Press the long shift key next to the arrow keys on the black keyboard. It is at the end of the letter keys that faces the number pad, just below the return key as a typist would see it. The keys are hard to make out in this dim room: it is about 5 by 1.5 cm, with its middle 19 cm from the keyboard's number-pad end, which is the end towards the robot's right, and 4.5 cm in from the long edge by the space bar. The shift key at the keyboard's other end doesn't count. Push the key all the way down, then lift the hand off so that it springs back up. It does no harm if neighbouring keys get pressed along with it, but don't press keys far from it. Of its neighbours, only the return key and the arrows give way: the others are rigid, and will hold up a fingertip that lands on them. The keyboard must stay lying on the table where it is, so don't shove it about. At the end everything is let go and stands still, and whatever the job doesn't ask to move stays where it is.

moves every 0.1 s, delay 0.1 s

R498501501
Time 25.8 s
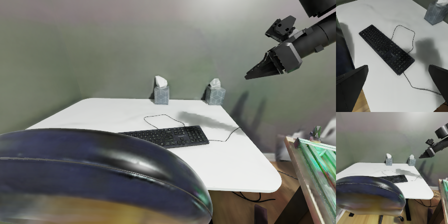C526 R561517344434563542555502584086

R491502504500498499500
R482505508500496497500
R472508511501494496500
R464512513501493496500
R457518516501491495500
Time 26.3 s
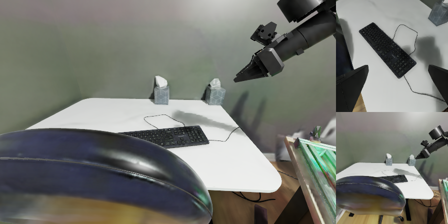C526 R553520348435566538550499587086

R453525518501490494500
R449532518501489493500
R447539518501488493500
R447545517501488494500
R449552515501488494500
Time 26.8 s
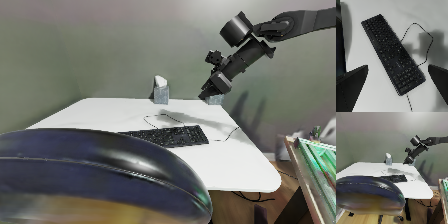C526 R528537356437573527533494594086

R452556513501488494500
R457558510501488495500
R462558508501489496500
R469557506500490496500
R475550503500492497500
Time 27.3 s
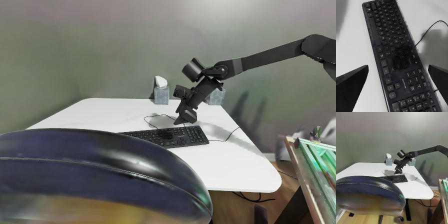C526 R507566361440579515512491599086

R481542501500493498500
R486531500500495499500
R492518500500497499500
R497506500
hold
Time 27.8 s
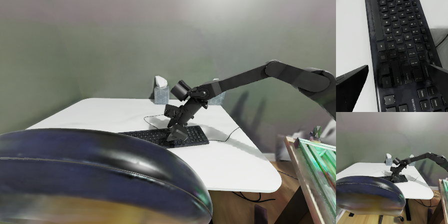C526 R500584361442581509503491600086

hold
hold
hold
R500501501500500500460
R500503500500500500460
R500503500500500500460
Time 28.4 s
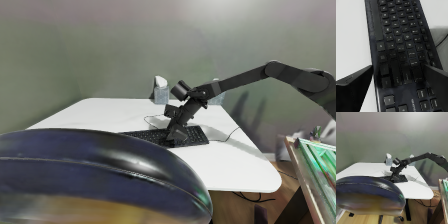C526 R500584361442581509503491600061

R500504500500500500460
R500505500500500500471
R500504500500500500483
R500504500
R500505500
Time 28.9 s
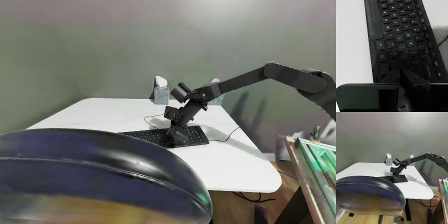C526 R500586361442581509503491600000

R501505500
R501505500
R501504501
R500505500
R500505500
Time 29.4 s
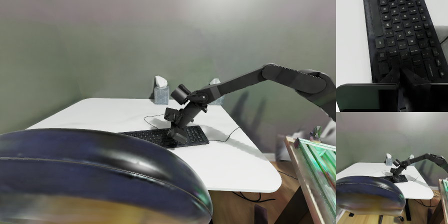C526 R500588361442581509503491600000

R500505499
R500504501
R500505500
R500504500
R500505500
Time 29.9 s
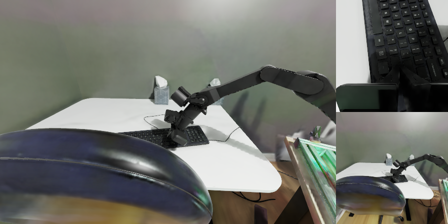C526 R500590361442581509503491600000

R500505500
R500505500
R500504501
R500504501
R500505500
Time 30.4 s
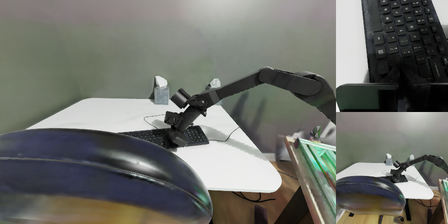C526 R500592361442581509503491600000

R500505500
R501506500
R501507500
R500500500
R500500500
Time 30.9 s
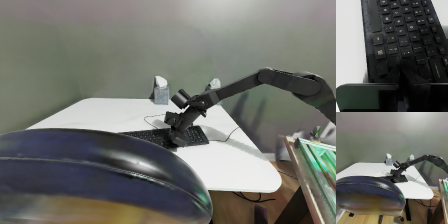C526 R500592362441581508503491600000

R501502501
R501503500
R501492499
R501482498
R505467496501500501540
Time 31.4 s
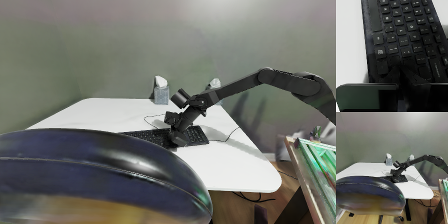C526 R500591362443581508503492600000

R510457495501500501540
R516456493500500500540
R519456491500500500540
R517465491500500500538
R514472492500500500525
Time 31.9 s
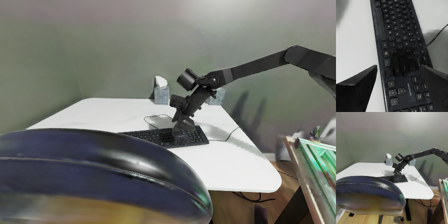C526 R506571359442581509503491600071

R507486496
R503496499
hold
hold
hold
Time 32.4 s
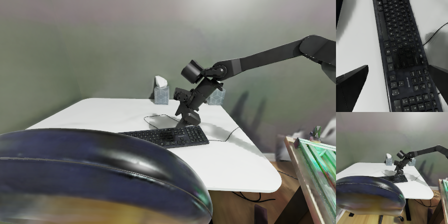C526 R509565357442581509503491600086

hold
hold
hold
hold
hold
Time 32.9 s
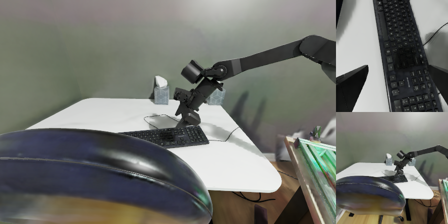C526 R509565357442581509503491600086

hold
hold
hold
hold
hold
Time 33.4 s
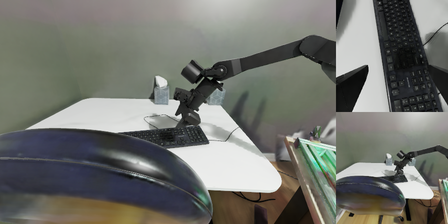C526 R509565357442581509503491600086

done
